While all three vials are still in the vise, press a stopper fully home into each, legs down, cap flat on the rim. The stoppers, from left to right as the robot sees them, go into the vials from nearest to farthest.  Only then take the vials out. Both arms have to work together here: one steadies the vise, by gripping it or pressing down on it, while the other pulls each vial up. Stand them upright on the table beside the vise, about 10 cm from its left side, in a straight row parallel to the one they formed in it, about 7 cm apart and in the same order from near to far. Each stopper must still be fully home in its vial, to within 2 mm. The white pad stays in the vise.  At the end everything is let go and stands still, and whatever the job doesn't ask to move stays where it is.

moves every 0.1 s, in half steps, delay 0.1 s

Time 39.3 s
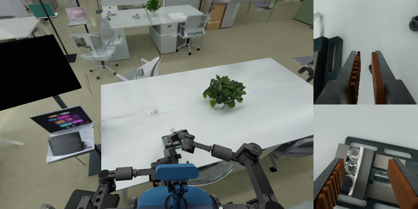C548 R526757395470582549588503547034 L542771361560565546521542412009

L500500500500500500534
L500500500500500500511
hold
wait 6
L499504503494494496500
L500512506477482490500
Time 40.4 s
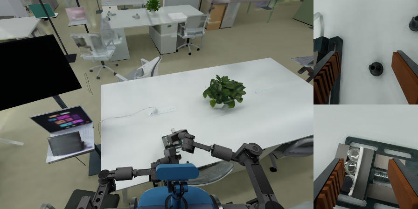C548 R526757395470582549588503547034 L541771361560565546522542412043

L502518512459470482500
L504516516451462478500
L503510514454464481500
L505504507469476486500
L503500501489490494500
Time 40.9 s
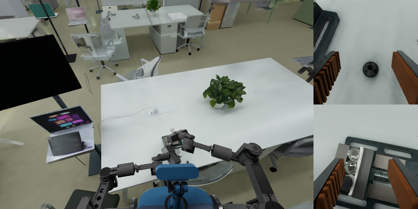C548 R526757395470582549588503547034 L541776365559572538552503414043

hold
hold
hold
hold
L502506499500500500487
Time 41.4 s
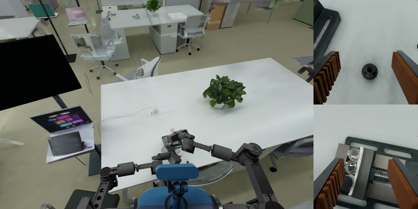C548 R526757395470582549588503547034 L541776365559572538554500416043

L504512499500500500487
L503512497500500500495
L501510497
L501510497
L501510497
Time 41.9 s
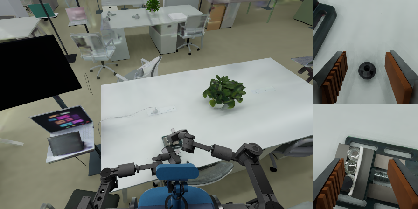C548 R526757395470582549588503547034 L542778364559572537554500416032

L501508497
L502508499
L502508499
L500506500
L500506500
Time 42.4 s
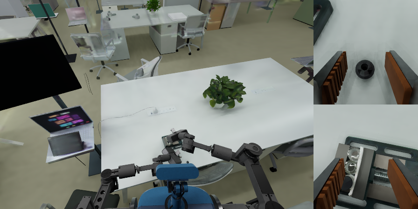C548 R526757395470582549588503547034 L542780364559572537554500416032

L500506500
L500504500
L500504500
L500504500
L500504500
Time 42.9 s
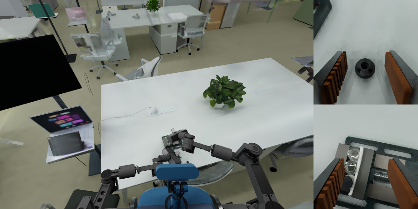C548 R526757395470582549588503547034 L542782364559572537554500416032

L500504500
L500506500
L500506500
hold
L500502500
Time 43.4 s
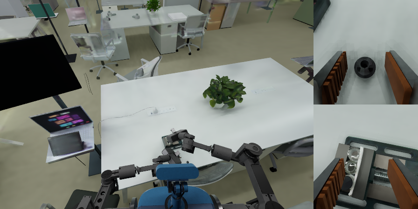C548 R526757395470582549588503547034 L542783364559572537554500416032

L500504500
L500504500
hold
hold
hold
L502500499500500500478
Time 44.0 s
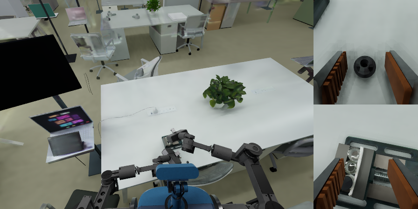C548 R526757395470582549588503547034 L542783364559572537554500416032

L500500500500500500478
L500500500500500500493
hold
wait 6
L500488500
L500476500
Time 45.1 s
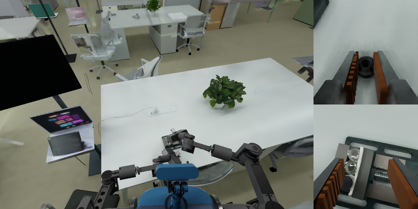C548 R526757395470582549588503547034 L542783364559572538554500416012

L499476498513510506500
L497480497524520512500
L497480497527522513500
L499480496528520511500
L499480496528520511500
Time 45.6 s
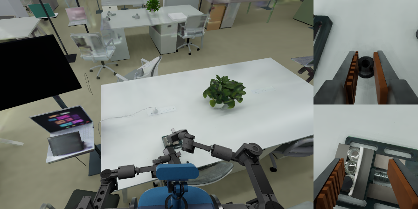C548 R526757395470582549588503547034 L543776363559569542540521411012

L497480497528522512500
L497480497528522512500
L497480497527520513500
L497480497527520513500
L499480496528520512500
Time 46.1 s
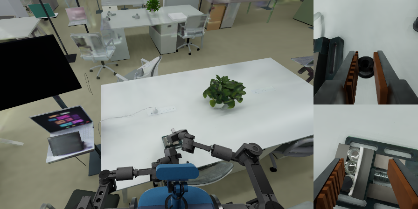C548 R526757395470582549588503547034 L542771362560565547519545413012

L499480496528520512500
L499482496528520512500
L497482497527518513500
L497480497527518513500
L499480496528518512500
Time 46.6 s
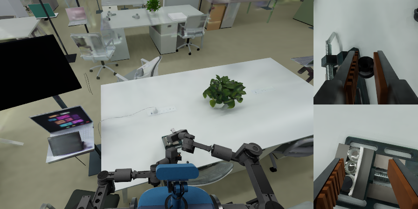C548 R526757395470582549588503547034 L542765361562559552497568427012

L497480497529518514500
L497480497529518514500
L499482496528516512500
R500498500 L497484497528516512500
R500494500 L497484497527516515500
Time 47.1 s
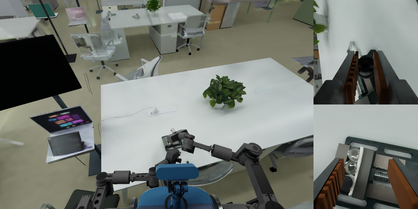C548 R526757395470582549588504547034 L541760360564552557476584451012

R505490490492502501500 L499486496525512514500
R510486481481504501500 L499488496521510509500
R511482479478504500500 L499490496519510510500
R504488488489504500500 L499496498511506506500
R504490488490504502500 L499494498510506505500
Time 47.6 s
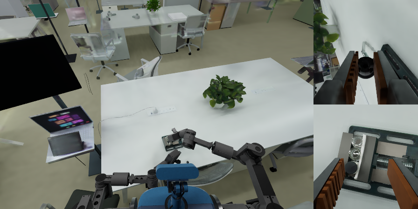C548 R528753391471587540589509544034 L541757360564547560462588472012

R509488479482502503500 L499492498516508509500
R511482479480502504500 L499492498519510510500
R506488487488502502500 L499494498512506504500
R506490487488502502500 L497494499512504504500
R508486482482502503500 L499492498516508509500
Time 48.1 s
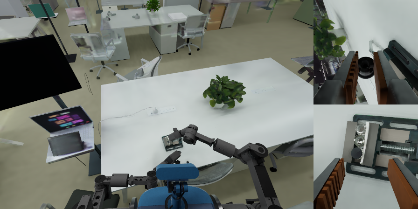C548 R530751387470591528590517540034 L541755359566543562455588486012

R509482479480504504500 L499492498519510510500
R504490488488502502500 L497496499511504506500
R506490487489500504500 L499494498511504506500
R507486480483500507500 L499490498518508508500
R508484477481502507500 L499490498519508510500
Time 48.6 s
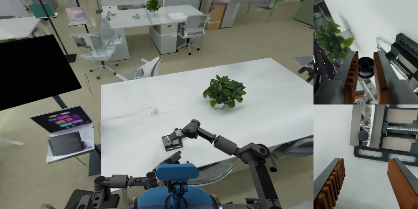C548 R531748382467593515590526536034 L541753358567539564448585502012

R506490487489502504500 L499494498511504506500
R506490487490500506500 L499492498510504505500
R507486480485500510500 L499488498518508508500
R511484479481500512500 L497486499521508511500
R506490489490500506500 L497492499511504506500
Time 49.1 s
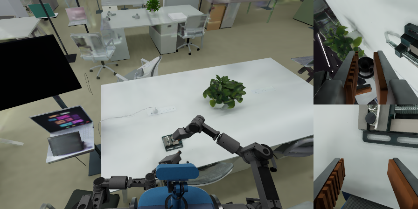C548 R534744376459591500587539531034 L540749358568533565442579521012

R507486484487500510500 L499488496516506507500
R512480472479498517500 L499478496527508513500
R515474468476498522500 L499474496529508514500
R515474468477498524500 L499474496529510514500
R515474468478498526500 L497474497532510515500
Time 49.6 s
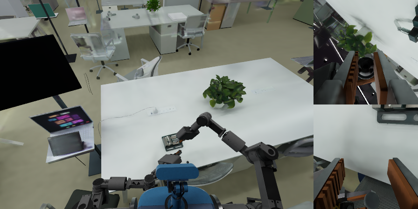C548 R536739370448584486580554525034 L540745357569527567436567539012

R515474468479498528500 L497472497532508515500
R515474468479496530500 L498474494529508514500
R515474468481496529500 L498474494529510514500
R511486483489498517500 L499486498518506508500
R503496497 L500496500
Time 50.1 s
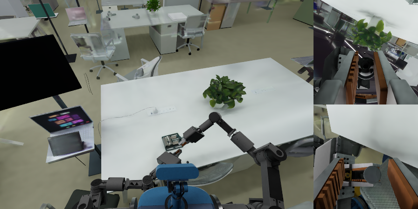C548 R540733362429564471563576515034 L540738355572518567433543560012

hold
hold
hold
L503494507
L505488513
L505488517
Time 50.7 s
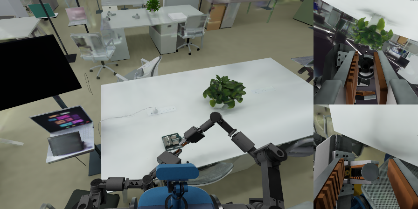C548 R540733362429564470563576515034 L540737356572518567433543560012

L507488517
L505488513
L504490511
L504492509
L503494507
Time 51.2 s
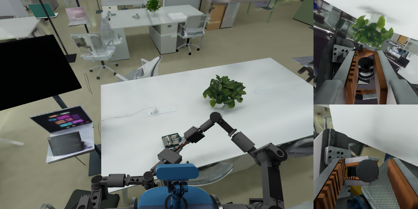C548 R540733362429564470563576515034 L541734360572518567433543560012

L501496504
hold
hold
hold
R500500500500500500478
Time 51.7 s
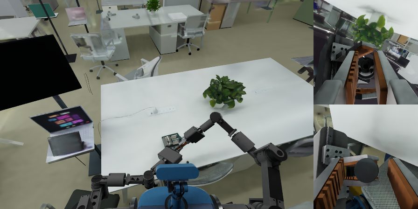C548 R540733362429564470563576515034 L541734361572518567433543560012

R500500500500500500478
R500500500500500500492
R500500500500500500494
R500500500500500500495
R500500500500500500495
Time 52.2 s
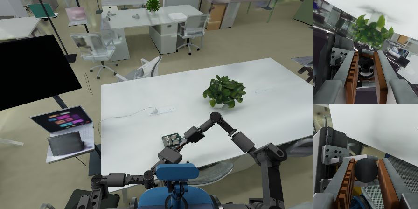C548 R540733362429564470563576515018 L541734361572518567433543560012

R500500500500500500504
hold
hold
hold
L500500500500500500531
L500500500500500500531
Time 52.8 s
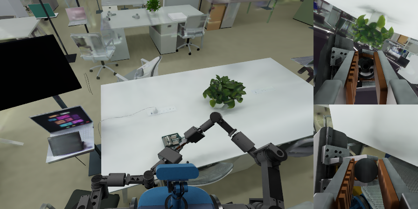C548 R540733362429564470563576515018 L541734361572518567433543560033

L500500500500500500510
hold
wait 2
L496500495
L495500491
L495500491
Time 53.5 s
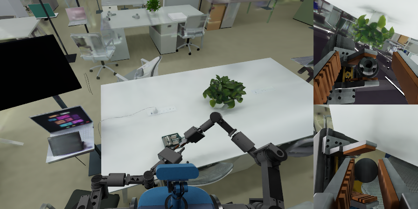C548 R540733362429564470563576515018 L541733359572518567433544561043

L493500492
L493500492
L493500494
L496500495
L496500495
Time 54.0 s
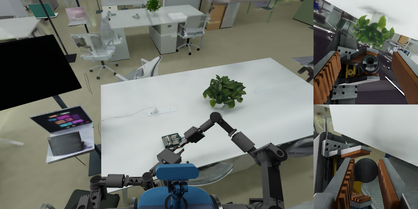C548 R540733362429564470563576515018 L540733358572518567433544561043

L496500495
L497498497
L497498497
L497500497
L497500497
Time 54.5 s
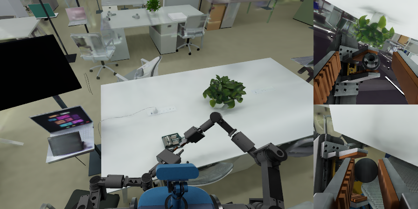C548 R540733362429564470563576515018 L539733356572518567433544561043

L497500497
L496500495
L496500495
L497500497
L497498497
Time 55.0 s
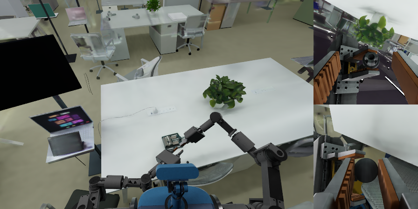C548 R540733362429564470563576515018 L538733355572518567433544561043

L497498497
L497500497
hold
hold
hold
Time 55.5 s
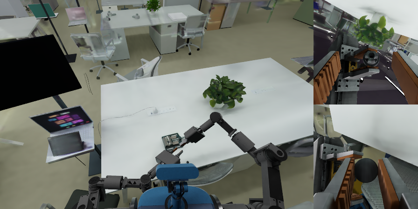C548 R540733362429564470563576515018 L538733355572518567433544561043

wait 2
R501506502501500497500
R501518504503502492500
R501534508506502487500
R501550514509502484500
R504564520511502479500
R506570526516502475500
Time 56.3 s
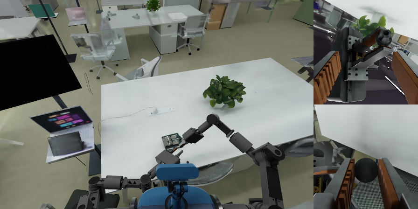C548 R540743365438574476572567519018 L538733355572518567433543561043

R503572529520502475500
R502572533524500473500
R500568539526500473500
R495560543531500475500
R490552547534496478500
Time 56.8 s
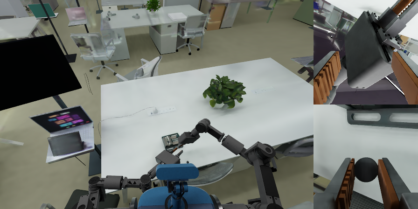C548 R541761375458591497586541530018 L538733355572518567433543561043

R484540547535494480500
R473528545535494484500
R465516544535492486500
R461506539535492491500
R455496533534490493500
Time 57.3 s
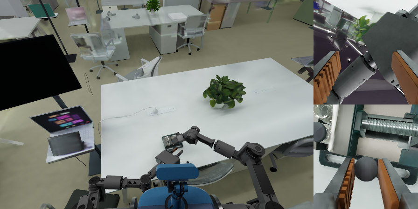C548 R534768388471592526588516544018 L538733355572518567433543561043

R450490526531490497500
R450486520528490500500
R454484514523490499500
R461484509519492499500
R470488505513494501500
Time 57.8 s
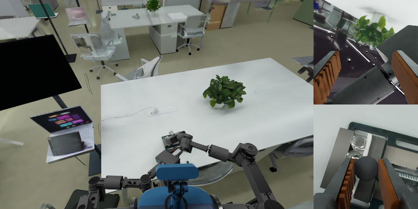C548 R524764393470585543585503553018 L538733355572518567433543561043

R482492503507496502500
R494498500
hold
hold
hold
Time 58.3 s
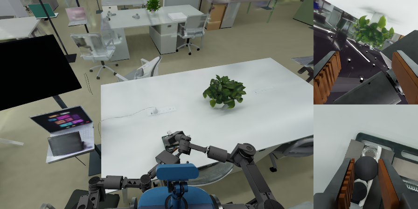C548 R520763394468583547583500555018 L538733355572518567433544561043

hold
L502502499497500499500
L503508503492498497500
L507516506483496494500
L510524509474496489500
L515530511468494485500
L516538513461490483500
L518540512456488481500
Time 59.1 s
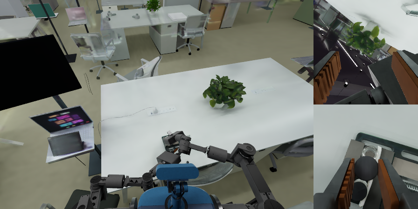C548 R520763394468583547583501555018 L540740358571527565437565542043

L520544512451486478500
L521546509448484477500
L523548508445482474500
L524550506440478474500
L525550503439474475500
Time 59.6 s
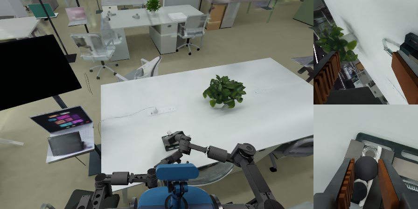C548 R520763394468583547583501555018 L545753361568543559452587492043

L526546501438472473500
L525544497438472473500
L525542492439470475500
L523538489439468476500
L525534486439466476500
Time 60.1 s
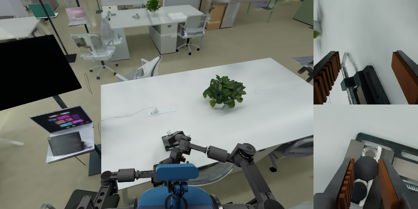C548 R520763394468583547583501555018 L550765361565557550481576438043

L525530486442466478500
L524526484445466481500
L522522481448468482500
L522518481453470484500
L521516481458470486500
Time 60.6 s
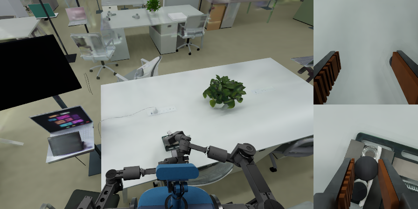C548 R520763394468583547583501555018 L556773357563568537518534408043

L519512482463474487500
L515508483468480489500
L513506489474484493500
L509504490481488495500
L506500493490492497500
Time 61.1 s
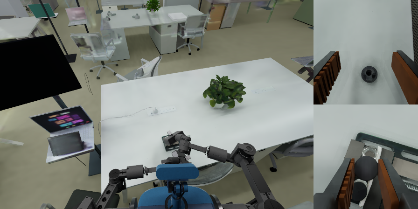C548 R520763394468583547583501555018 L560776353563572529540501408043

hold
hold
hold
hold
hold
R499508498 L497508499499500498488
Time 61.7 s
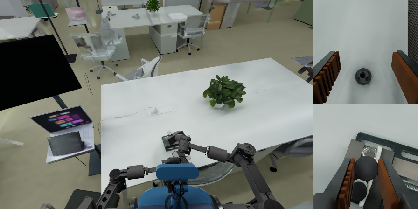C548 R520763394468583547583501555018 L560776352564572529541500409043

R499516498 L496516500500500500488
R499518498 L494518500500500500495
R499518498 L496518500
R500516500 L496518500
R500512500 L498518501
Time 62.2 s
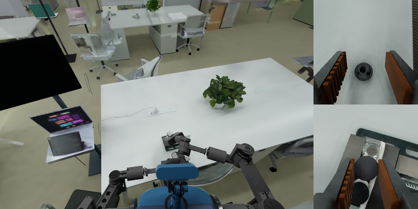C548 R520768393468583547583501556018 L559780352564572529541500409032

R500510500 L500516500
R500508500 L500516500
R500504500 L500512500
L500508500
R500500500500500500514
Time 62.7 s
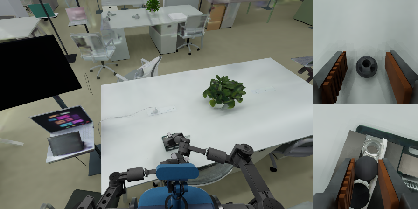C548 R520769393468583547583500556018 L559783353564572529542500409032

R500500500500500500510
hold
hold
hold
hold
L500500500500500500478
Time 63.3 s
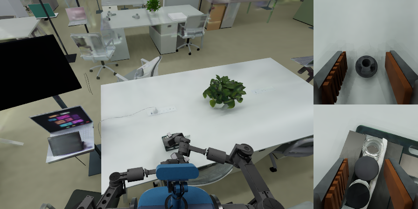C548 R520769393468583547583500556028 L559784353564572529542500409032

L500500500500500500478
L500500500500500500492
hold
hold
hold
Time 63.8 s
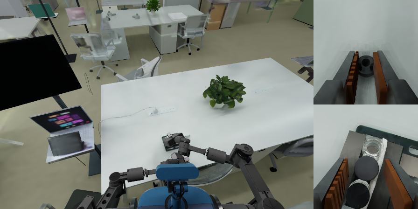C548 R520769393468583547583500556028 L559784353564572529542500409012

R498490501
R497478503
R496472506
R498474505
R499486503502500499472 L500488500
R500496500502500499472 L500476500
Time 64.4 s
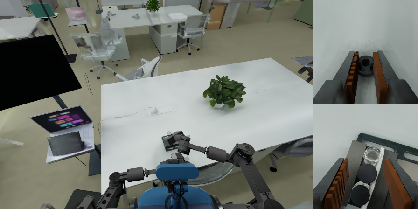C548 R519764394468582547583500555004 L559783353564571529541500409012

L494476502513508506500
L490478502527518509500
R500510500 L490480502530520510500
R500522500 L489480504530520512500
R500520500 L488480502532520511500
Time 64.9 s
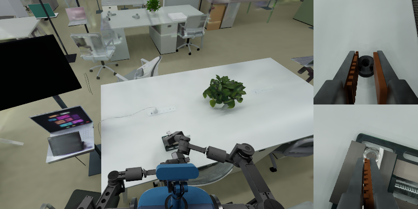C548 R519766394469582547583500556000 L557776353563569535527522406012

R500514500 L488480502530520510500
R500510500 L488482502530520510500
R500508500 L488480502530520510500
R500508500 L488480502530520512500
R500508500 L489480504530518512500
